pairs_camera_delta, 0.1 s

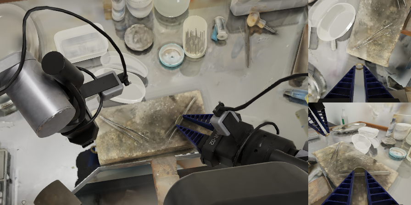R 61 41 1026, -81 -34 48, 54 -76 37, 25. L -135 43 988, 19 19 96, 50 83 -26, 19. Camera 982, 0 -45 -89

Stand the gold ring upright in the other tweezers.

R: grip=-25 | L: position x=+10 y=+1 z=-6 rotation rx=+5.6 ry=+5.1 rz=-5.8 grip=-19
